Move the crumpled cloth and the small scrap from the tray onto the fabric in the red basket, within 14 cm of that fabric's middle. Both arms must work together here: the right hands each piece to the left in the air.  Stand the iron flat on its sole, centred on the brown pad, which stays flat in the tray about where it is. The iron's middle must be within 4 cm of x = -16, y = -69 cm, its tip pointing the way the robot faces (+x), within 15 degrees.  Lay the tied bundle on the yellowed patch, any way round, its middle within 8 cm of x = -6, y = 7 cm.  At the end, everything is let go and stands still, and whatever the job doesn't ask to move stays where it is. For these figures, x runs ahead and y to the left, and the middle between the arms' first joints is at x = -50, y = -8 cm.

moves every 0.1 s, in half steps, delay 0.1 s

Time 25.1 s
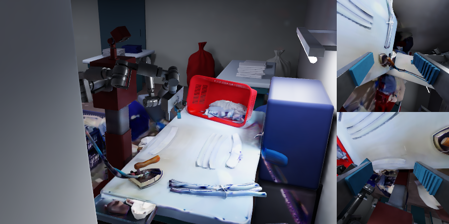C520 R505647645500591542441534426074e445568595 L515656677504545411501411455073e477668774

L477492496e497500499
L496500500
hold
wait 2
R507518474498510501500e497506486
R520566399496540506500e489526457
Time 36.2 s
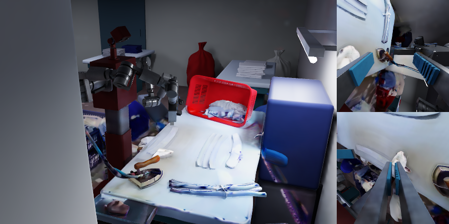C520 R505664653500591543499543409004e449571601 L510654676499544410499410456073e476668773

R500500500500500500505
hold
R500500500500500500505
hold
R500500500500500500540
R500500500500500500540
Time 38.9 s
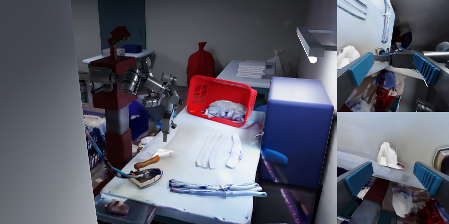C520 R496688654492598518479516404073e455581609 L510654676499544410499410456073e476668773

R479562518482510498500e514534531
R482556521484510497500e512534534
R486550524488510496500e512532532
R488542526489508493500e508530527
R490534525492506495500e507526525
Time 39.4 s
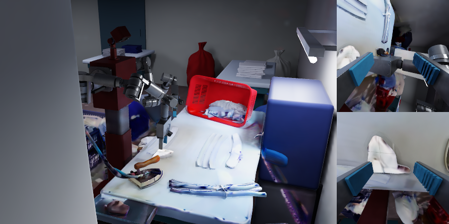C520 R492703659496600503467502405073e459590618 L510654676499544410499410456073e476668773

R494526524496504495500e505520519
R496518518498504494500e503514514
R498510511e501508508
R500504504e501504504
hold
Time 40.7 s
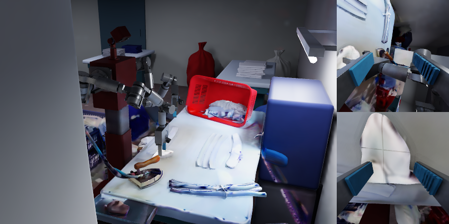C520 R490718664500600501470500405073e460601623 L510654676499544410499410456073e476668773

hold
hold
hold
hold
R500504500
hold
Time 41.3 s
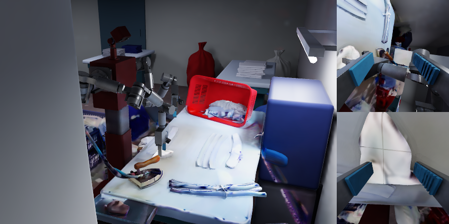C520 R490718664500600501470500405073e460602624 L510654676499544410499410456073e476668773

hold
hold
R500512500500500500460
R500516500500500500460
R498508501500500500460
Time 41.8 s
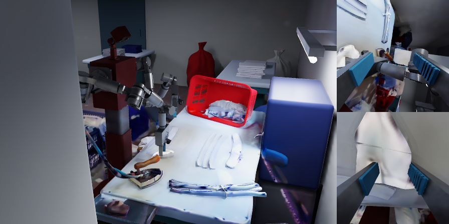C520 R491719664500600501470500405048e460603624 L510654676499544410499410456073e476668773

R498502501500500500460
R500500500500500500460
R502500499500500500460
hold
hold
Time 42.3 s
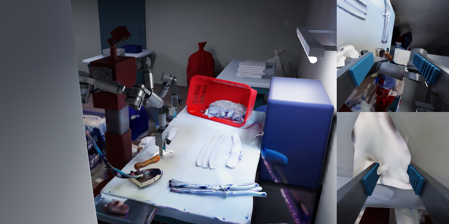C520 R491720664500600501470500405045e460604624 L510654676499544410499410456073e476668773

R498500501
hold
hold
hold
R500498500
R500496500
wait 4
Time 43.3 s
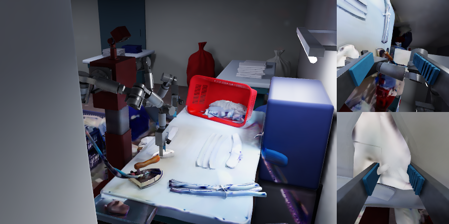C520 R491720664500600500470500404044e460602623 L510654676499544410499410456073e476668773

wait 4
R496454489500500500505
R490406478
R492394460
R486400452
R495444470
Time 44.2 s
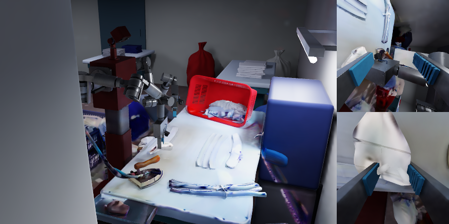C520 R488702659500600500471500404045e459589617 L510654676499544410499410456073e476668773

R501486491
hold
hold
hold
hold
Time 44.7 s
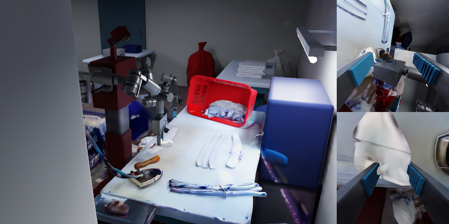C520 R488697656500600500471500404045e457583613 L510654676499544410499410456073e476668773

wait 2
R502498499e499500498
R506490500503498501500e497498492
R512482498508494504500e496496484
R518472496510494505500e494494477
R521464494514494503500e492494471
R525456497518490502500e490492467
R528450496520488501500e488492466
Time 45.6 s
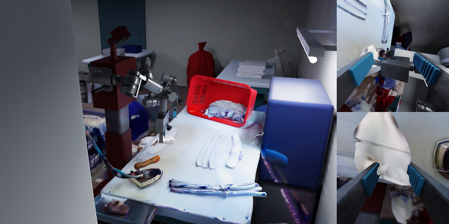C520 R491690656497599510478509403045e456582608 L510654676499544410499410456073e476668773

R530444495522488501500e488492466
R533440496525490497500e485492465
R535436496526488495500e485492465
R534438494523488492500e486492469
R530442493520490491500e486492473
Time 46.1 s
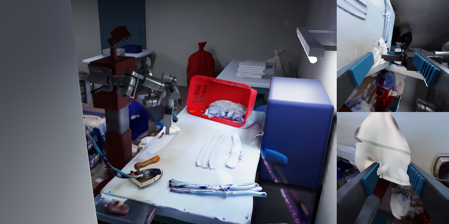C520 R500675655497595531491530405045e452580599 L510654676499544410499410456073e476668773

R523450494518490491500e487494477
R519462495515494494500e492498484
R512476498508498497500e495500491
R504490499e499498496
hold
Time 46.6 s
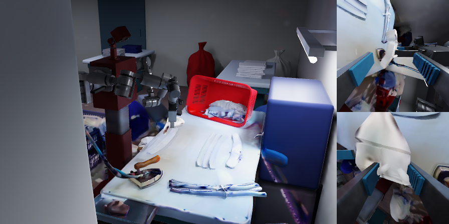C520 R506664654500591542499542409045e450579594 L510654676499544410499410456073e476668773

hold
hold
hold
hold
hold
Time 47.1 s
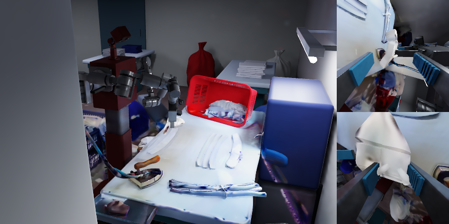C520 R506664653500591542499542409045e450579594 L510654676499544410499410456073e476668773

hold
hold
hold
hold
hold
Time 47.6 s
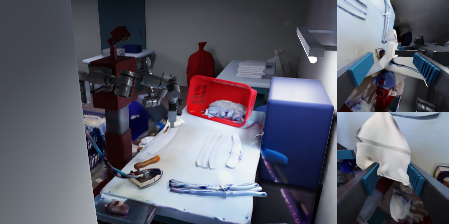C520 R506664653500591542499542409045e450579594 L510654676499544410499410456073e476668773

hold
hold
hold
hold
hold
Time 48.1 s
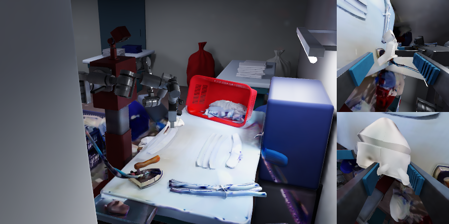C520 R506664653500591542499542409045e450579594 L510654676499544410499410456073e476668773

hold
hold
hold
L503506484e497498492
L507522449e491496476
L505534426e488492466
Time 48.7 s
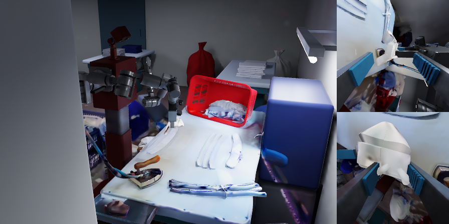C520 R506664653500591542499542409045e450579594 L510656673499544410499410456073e476668772

L501528440e488494473
L501512474e496498489
L500500496
L499498498
hold
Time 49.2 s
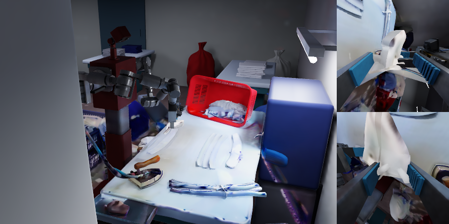C520 R505665652500591542498542409045e449579594 L511661664499544410499410456073e474667767

hold
hold
L498500501500500500460
L498500501500500500460
L500498500499500503460
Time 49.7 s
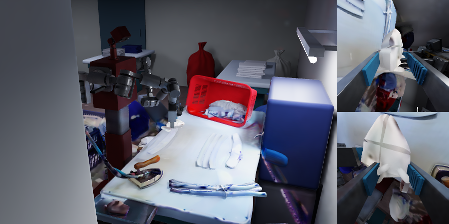C520 R506664652500591541499541409045e449579594 L511662664500545411499411455045e474667767

L499496498499500503461
L497496497498500501478
L497496497498500501483
L497498499500500500483
L497500499500500500486
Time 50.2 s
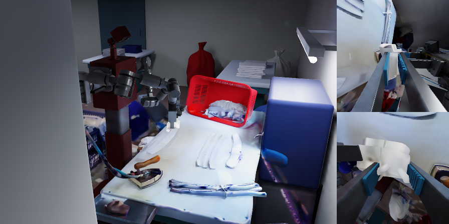C520 R505664651500591541499541409045e449579594 L511662664500544410500410456015e474667767

L497500499500500500486
L497500499500502500486
hold
hold
hold
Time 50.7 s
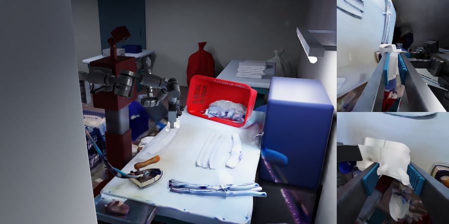C520 R505664652500591541499541409045e449579594 L511661664500544410500410456014e474667767

hold
hold
hold
hold
hold
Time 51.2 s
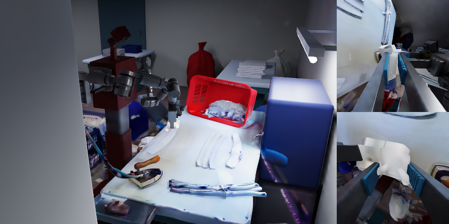C520 R505664652500591541499541409045e449579594 L511661664500544410500410456014e474667767

hold
hold
hold
R500504496502500499516
R501506487502500499516
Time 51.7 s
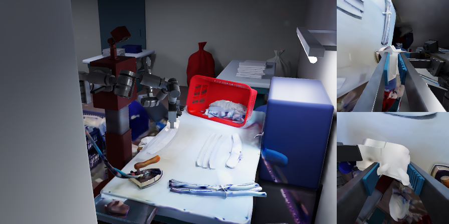C520 R505664652500591541499541409045e449579594 L511661664500544410500410456014e474667767

R500504489500500500505
Re500490506
R499474485e493474505
R501446474
R500442472500500500514
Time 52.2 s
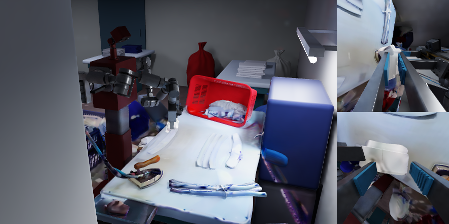C520 R505661650500591542499542409060e448576594 L510661664499544410500410456014e474667767

R500446472500500500514
R500452477e488466507
R499460481e488468509
R500480487
R500496496
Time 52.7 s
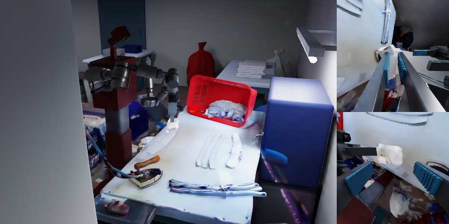C520 R505648644500590543499543410073e445569594 L510661664499544410500410456014e474667767

hold
hold
hold
hold
hold
hold
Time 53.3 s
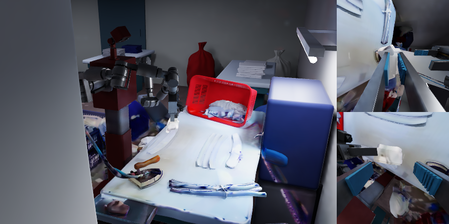C520 R506648644500590543499543410073e445568594 L510661664499544410500410456014e474667767

hold
L517504505500494500490e500500500
L566518516504482499490e504500505
L629536538508466497490e515498512
L686550570511450494490e520498518
L729558612515438488490e523496521
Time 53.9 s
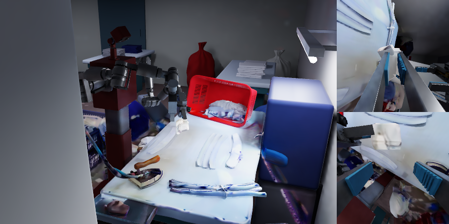C520 R506648644500590543499543410073e445569594 L530666670517547413506412454013e476666769

L752560663518430485490e527494526
L757552712521426482490e530492529
L745542759523424476490e531490531
L630518657514456486490e516496520
L609512675514458486490e518494519
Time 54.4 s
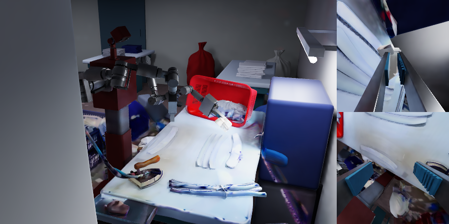C520 R506648644500590543499543410073e445569594 L593680719570552451525418449013e483664776

L647512776524440478490e527488528
L629502821530436478490e531484531
L586494803531442480490e530484529
L551490777530450483490e527484528
L522492739527462488490e524484525
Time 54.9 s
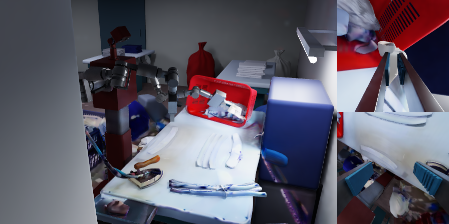C520 R506648644500590543499543410073e445569594 L622681792591542506538425446012e490661783

L503494699523470492490e523484521
L494498658518476496490e520484518
L492500616514484497490e516488515
L491502580510490498490e510492511
L494502543506494500490e507494506
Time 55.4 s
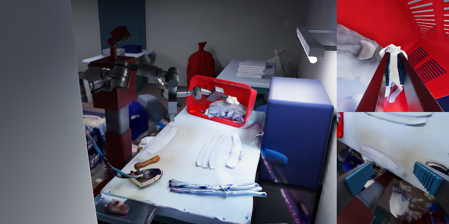C520 R506648644500590543499543410073e445569594 L623680836589532533546432443012e495658788

L499500515e503498501
hold
hold
hold
hold
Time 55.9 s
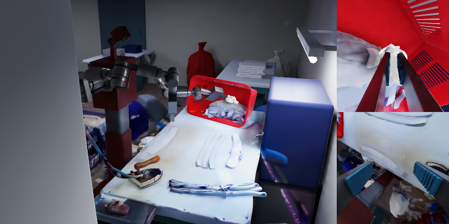C520 R506648644500590543499543410073e445569594 L623680840588532536547433442012e495657789

hold
hold
hold
L500500500500500500540
L500500500500500500540
L500500500500500500522
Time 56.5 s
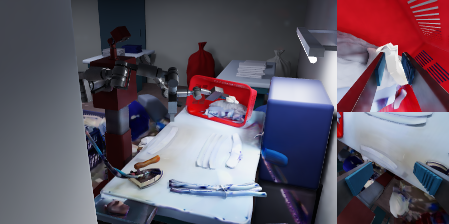C520 R506648644500590543499543410073e445569594 L623680840588532536547434442040e495657789

hold
hold
hold
hold
hold
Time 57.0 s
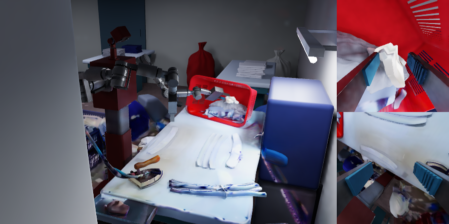C520 R506648644500590543499543410073e445569594 L623680840588532536547434442051e495658788

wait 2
L495498498e493506498
L480498492e479516495
L463496486504498499500e462530489
L448498474e447538483
L435496468e436540481
L427498465e429538481
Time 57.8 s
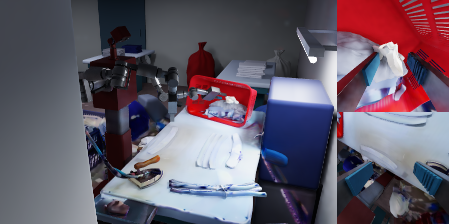C520 R506648644500590543499543410073e445569594 L614678836588530537547434442051e486663786

L427498463e430534483
L433498467496502501500e435526486
L444498476e449518489
L465500485e468510493
L487502494e489504498
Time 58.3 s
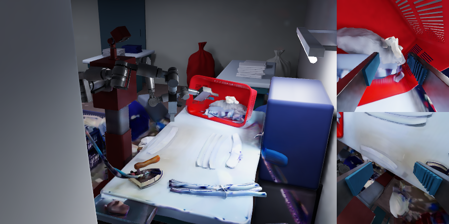C520 R506648644500590543499543410073e445569594 L597677828588531536547433442051e471671782

hold
hold
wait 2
R495512487495496498500e496498495
R479546448483488495500e489498483
R456584403469474492500e479500465
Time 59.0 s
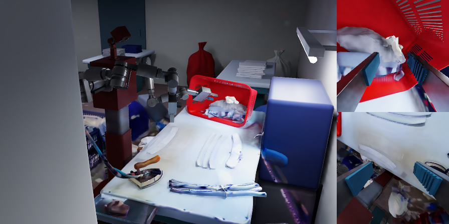C520 R504651641500592540502540408073e444569592 L596677828588531536547433442051e469671782

R434604373460462491500e468500454
R417608362460452491500e461500446
R406600371467442491500e454502444
R402586395474440493500e453502447
R407568428482446496500e458502456
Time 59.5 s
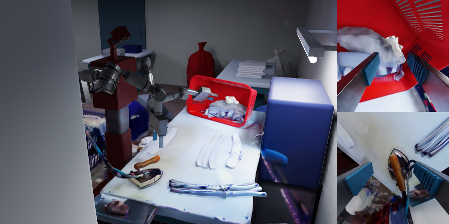C520 R486676611498600510541510409073e436569581 L596677828588531536547433442051e469671782

R427546457490456497500e465502468
R456526478497474497500e478502480
R485508493499490498500e491500493
hold
hold
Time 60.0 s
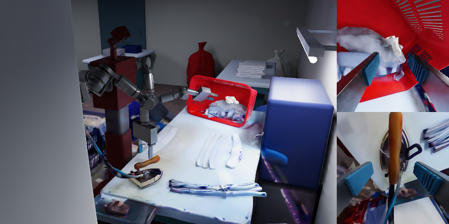C520 R469687600500600500569500428073e429570574 L596677828588531536547433442051e469671782

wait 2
R504534499500502500500e518522502
R507598495500506500500e543560506
R501608497e545568507
R496554501e521534505
R498512501
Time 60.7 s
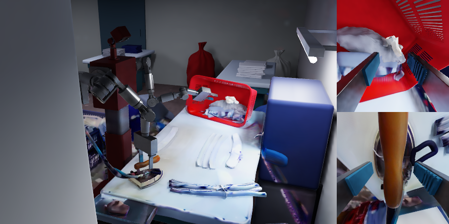C520 R470703599499600500567501426073e434578574 L596677828588531536547433442051e469671782

hold
hold
hold
R498500501500500500465
R498500501500500500465
R500500500500500500487
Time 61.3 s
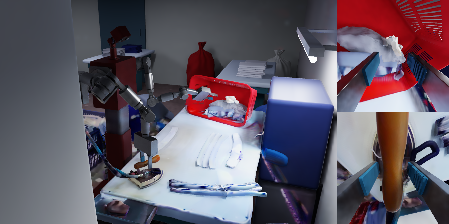C520 R470703599500600500567500426046e435579575 L596677828588531536547433442051e469671782

hold
hold
hold
hold
R500500500500500500461
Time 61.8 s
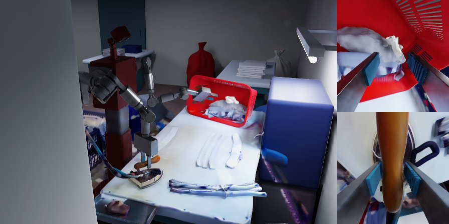C520 R470703599500600500567500426039e435579575 L596677828588531536547433442051e469671782

R500500500500500500461
R500500500500500500474
R500500500500500500474
R500500500500500500474
R500476500
R500452500
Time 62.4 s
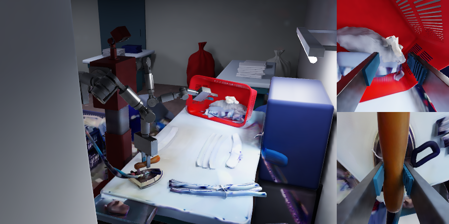C520 R470703599500600500567500426027e434578575 L596677828588531536547433442051e469671782

R504434499
R504424500
R503454501
R503488501
hold
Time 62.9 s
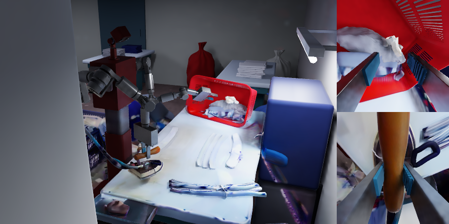C520 R470689599500600500568500426027e429571574 L596677828588531536547433442051e469671782

hold
hold
hold
R494504472501512502490e488502490
R472514402501544504490e459502468
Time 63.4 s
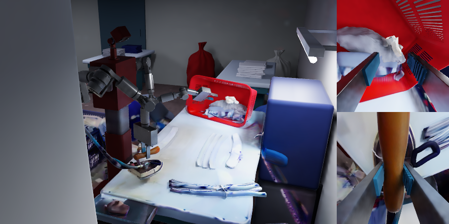C520 R470689599499600500567501425027e427571573 L596677828588531536547433442051e469671782

R441524323501578504490e422504445
R408528278499598503490e398510437
R381528282498600501490e390514445
R379524321499586496490e400514460
R415514391499554496490e434510477
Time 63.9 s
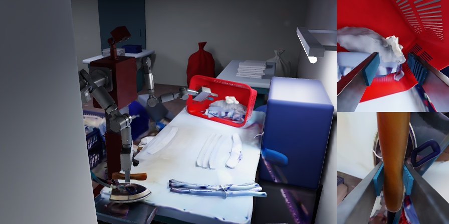C520 R448696550498600501496501400027e408573561 L596677828588531536547433442051e469671782

R465506462500520500490e476504492
R497500497
R502500499
hold
hold
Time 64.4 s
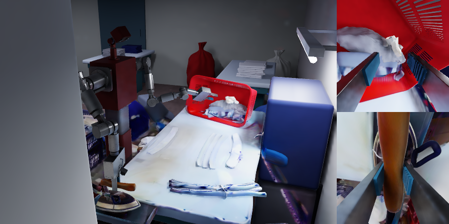C520 R440697541499600501479501402027e400574558 L596677828588531536547433442051e469671782

hold
hold
hold
hold
R500502500
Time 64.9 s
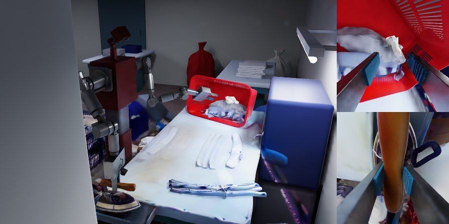C520 R440697541499600501480501402027e400574558 L596677828588531536547433442051e469671782

R500506500
R500508500
R500506500
R502506499
R500508500
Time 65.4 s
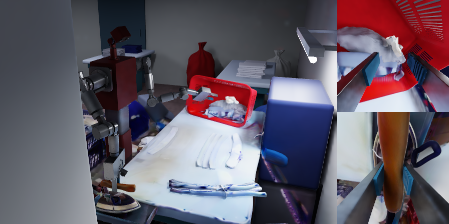C520 R440699541499600501480501402027e401575558 L596677828588531536547433442051e469671782

R500508500
R500506500
R500506500
R500508500
R500508500
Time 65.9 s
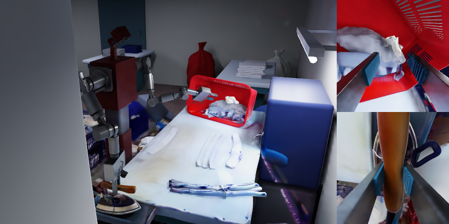C520 R440701541499600501480501402027e402576558 L596677828588531536547433442051e469671782

R500508500
R500508500
R501506502
R500504500
R500504500
